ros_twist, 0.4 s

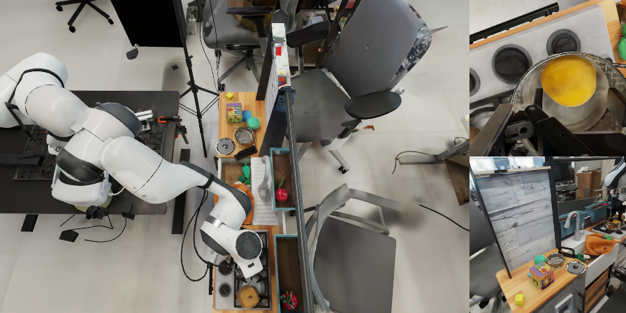R 635 -381 97, -9 2 -100, 28 96 0, 70. Camera 632 -429 1096, -2 40 -92, 100 5 0

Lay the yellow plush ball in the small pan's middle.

twist: {linear: {x: -0.009, y: 0.002, z: -0.047}, angular: {x: 0.00, y: 0.00, z: 0.00}}
gripper: {position: 0.070}
